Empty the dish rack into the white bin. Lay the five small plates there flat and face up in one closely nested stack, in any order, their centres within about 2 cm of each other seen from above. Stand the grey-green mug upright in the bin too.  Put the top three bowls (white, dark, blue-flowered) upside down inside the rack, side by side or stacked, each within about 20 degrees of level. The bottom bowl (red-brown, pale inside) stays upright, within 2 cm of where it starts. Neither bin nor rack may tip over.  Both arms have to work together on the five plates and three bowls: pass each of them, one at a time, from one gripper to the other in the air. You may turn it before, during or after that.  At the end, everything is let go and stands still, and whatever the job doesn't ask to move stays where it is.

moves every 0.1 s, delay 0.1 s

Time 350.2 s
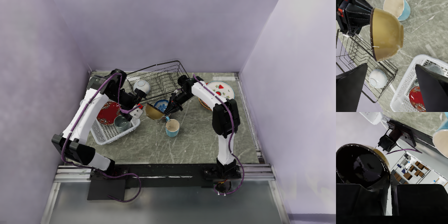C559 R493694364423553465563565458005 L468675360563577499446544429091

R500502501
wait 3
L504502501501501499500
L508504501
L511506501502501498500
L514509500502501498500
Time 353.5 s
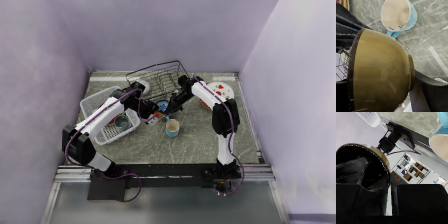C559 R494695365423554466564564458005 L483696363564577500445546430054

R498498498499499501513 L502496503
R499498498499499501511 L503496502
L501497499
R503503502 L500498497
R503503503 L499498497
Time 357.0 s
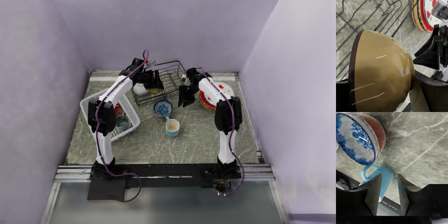C559 R519716392455589509589543518032 L490698412569562537572436472053

L502519549489465477490
L501535545489467478490
L500529537494475484490
L498513532500481489490
L498500525504488494490
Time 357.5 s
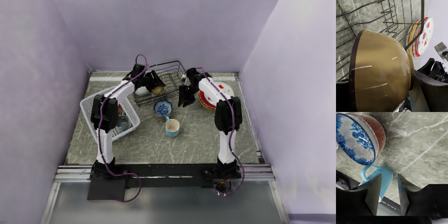C559 R519716392455589509589543518032 L492708421568556547561421506053

L498493520506491496490
L498494519506492498490
L497495518506493499490
L497496516506494499490
L498496512505496499490
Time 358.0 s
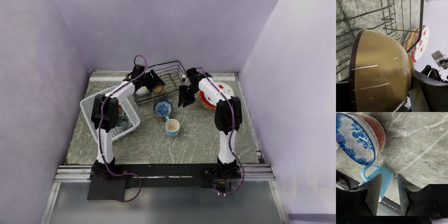C559 R519716392455589509589543517032 L492707424567554552558419508053

L499498509504498499490
L499498506503499500490
L499498503
hold
hold
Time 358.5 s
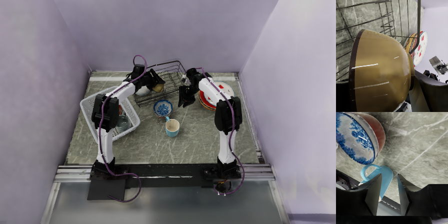C559 R519716392455589508589543517032 L492707426565551555558419507053

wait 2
R493496504505499498500 L500505501498499497490
R486491508510499495500 L501512504496497494490
R480485512515498492500 L501521504497498495490
R477479517519499491500 L501529502497499496490
R477485521520501492500 L502531500498500497490
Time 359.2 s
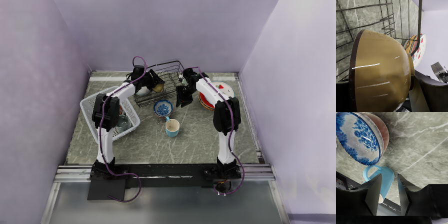C559 R513714392459590512589537525032 L491712427565551556556418510053

R479493522520503493500 L503527500
R487497519515505495500 L504520501
R494496517511505497500 L503515502
R500496513507506498500 L503510501
R503497511506506499500 L503508500
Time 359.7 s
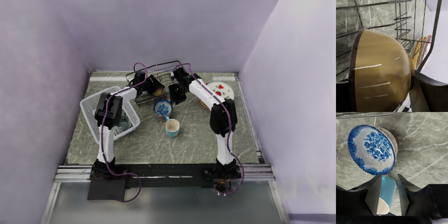C559 R507713395463590523590529531032 L491722427565551556555417511053

R502496510505505499500 L503505500
R502497509505505500500 L503504499
R502497506504504500500 L502503499499501498514
R501497504502503500500 L502502498499501499511
R501496501 L502502498499501499511
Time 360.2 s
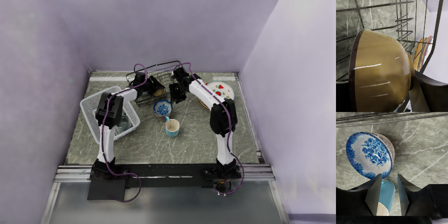C559 R507714397465590527592527528032 L491722428566549557554417509064

R500494501 L502504496
R500494500 L501505495497501499500
R500495500 L501506495496501500500
R500497500 L501503495497500504513
L501500496498499508513
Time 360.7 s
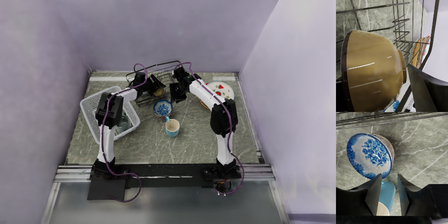C559 R508712397465589528592527528032 L492722428566548557554416509067

L497497496498498513524
L492492498500497516516
L484491497502497519511
L476490496503497521500
L469486495504497521500
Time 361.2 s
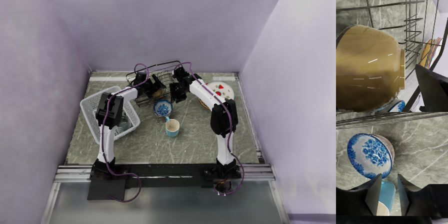C559 R508712397465589528592527528032 L488726427558559556564424514091

L464484496505497521500
L462485495506498520500
L459487495505498519500
L460489494504498517500
L464490495504498515500
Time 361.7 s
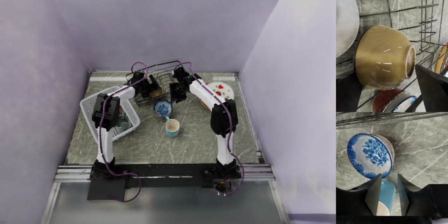C559 R508712397465589529592527528032 L478726425545567559576437514091

L472489495503499512500
L476490496503498511500
L478486497502498510500
L480483497502498508500
R500502499 L481481497502498508500
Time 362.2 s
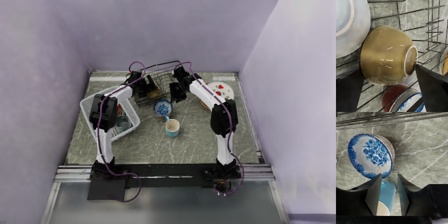C559 R508712397465589529592527528032 L474725424542569559580441512092

L483478498502498507500
L484476499503498506500
L487474499503498505500
L491470500504499504500
L492472500504499504500
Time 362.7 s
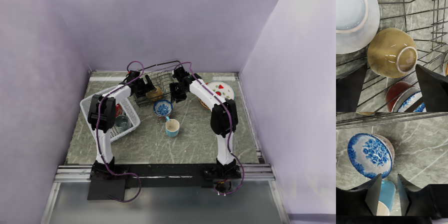C559 R508712397465589529592527528032 L471723423539571559581444515092

L493475501504500504500
L493477502504500504500
L493477503504500504500
L493477504504499503500
L494476504505499503500
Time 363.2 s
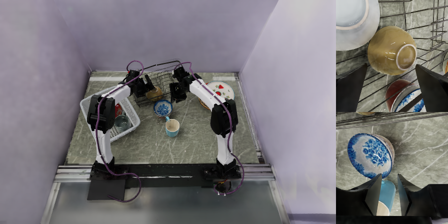C559 R508712397465589529592527528032 L470723423538572558582444515092

L495478504504499503500
L496485502503500502500
L498494501
L499504499
L499508498
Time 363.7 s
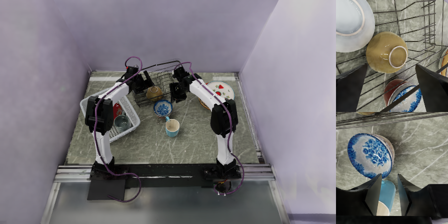C559 R508712397465589529592527528032 L469715424536569562583445512092

L500507498
L500506499
L501506499
L501506499
L500506499
L500506499
L500506499
L501505499
L500505499
L501505499
L501505499
L500505500
L500505500
L501505500
L501503500
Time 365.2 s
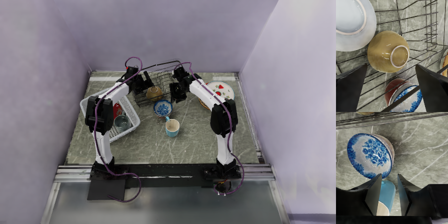C559 R508712397465589528592527528032 L469716424536570562583446513092

L501501500
hold
hold
hold
R500502501501500501500 L498499500499497502479
R501504501 L496500501497494504478
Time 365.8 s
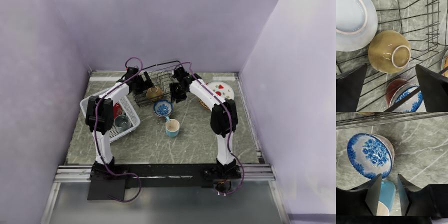C559 R508712397465589528592527528032 L469717424536570561583446513086

R500508502501499502500 L499510502496492505484
R499513501 L503519503496492506500
R497517500 L510515505497493504500
R495519500 L518505505499496503500
R494520500 L524493508501497501500
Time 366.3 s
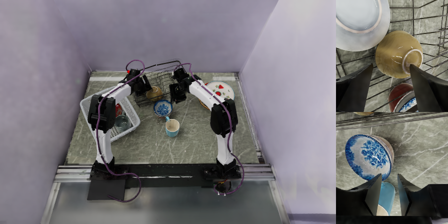C559 R507715398465589529592527528032 L469724424529575560584451521070

R494522500 L526491507
R494522499 L519492505
R493521499 L510493503
R492517498 L505493502
R492514498 L505493502
